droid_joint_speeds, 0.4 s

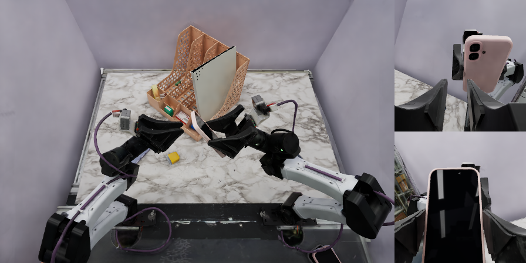R joints 45 66 34 69 -33 48, 154 7 395, 10 86 51, 92 12 -38, 75. L joints -21 49 19 74 37 -57, 184 104 372, 34 -77 54, -91 -12 39, 26. Camera -168 52 958, 50 -1 -87, 0 -100 1

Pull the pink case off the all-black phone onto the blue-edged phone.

[-0.01, 0.00, 0.00, 0.00, -0.01, 0.00, 0.28, -0.12, 0.07, 0.08, -0.08, -0.09, 0.08, 0.69]
